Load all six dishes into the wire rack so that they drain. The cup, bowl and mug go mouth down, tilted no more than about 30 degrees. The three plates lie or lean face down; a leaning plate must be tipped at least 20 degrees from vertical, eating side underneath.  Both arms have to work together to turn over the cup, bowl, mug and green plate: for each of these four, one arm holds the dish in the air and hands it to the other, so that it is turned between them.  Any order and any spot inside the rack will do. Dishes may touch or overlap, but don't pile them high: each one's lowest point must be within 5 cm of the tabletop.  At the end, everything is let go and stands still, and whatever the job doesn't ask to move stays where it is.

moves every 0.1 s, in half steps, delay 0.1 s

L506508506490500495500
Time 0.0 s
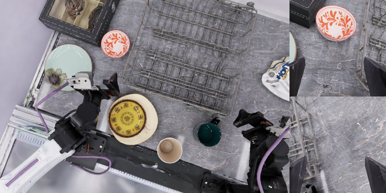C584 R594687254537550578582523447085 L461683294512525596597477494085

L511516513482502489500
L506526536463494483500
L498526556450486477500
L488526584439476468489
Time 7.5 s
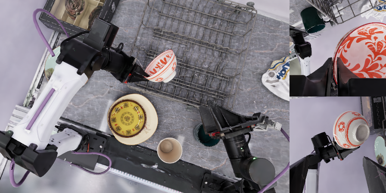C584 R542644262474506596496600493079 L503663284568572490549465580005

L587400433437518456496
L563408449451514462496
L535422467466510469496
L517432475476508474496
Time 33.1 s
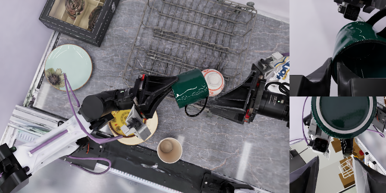C584 R539629260413538532529591471049 L519630275593464507534577445006

R463524508514504504500
R467522513513504502500
R472522518511506501500
R473530513508506499500
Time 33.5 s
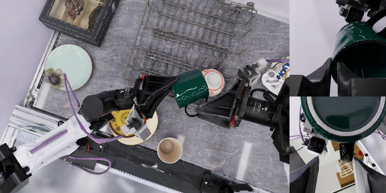C584 R532632257412534533527593476049 L519630275593464507534577445006

R472526510506504500500
R479522511506506500500
R482518515506506498500
R486520515504506499500
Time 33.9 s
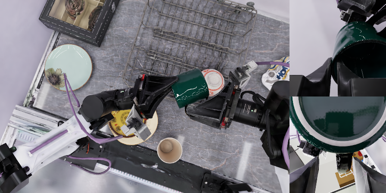C584 R528634256411533532526594478049 L519630275593464507534577445006

R486520515504506499500
R486522513
R487522513
R491518511503504497500
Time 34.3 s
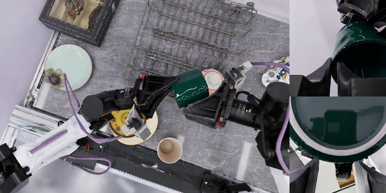C584 R525635257411532533526594478049 L519630275593464507534577445006

R493516511
R495516510
R498516511
R500516513
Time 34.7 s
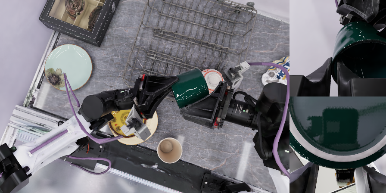C584 R524635256411532532526594479049 L519630275593464507533577445006

R500516513
R500516513
R501516510
R500510506499502498460
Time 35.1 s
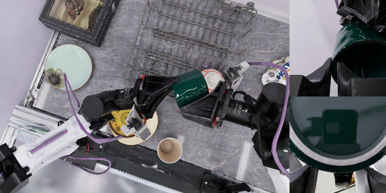C584 R524636257412533534527594479049 L519630275593464507533577445006

R499504504500502500460
R499500503500500500462
R500502500498500501485
R500504500497500499485
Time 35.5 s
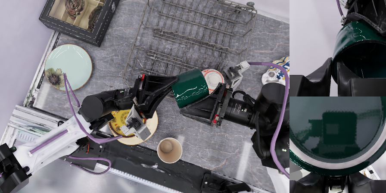C584 R524637258412532535527594480016 L519630275593464507534576445006

R500504500497500499485 L501504497
R500504500 L501504497
R500504500 L501504497
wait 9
L500502500500500500539
L500502500500500500539
L501504502498500501533
R499486503508498504490 L503510503494500502500
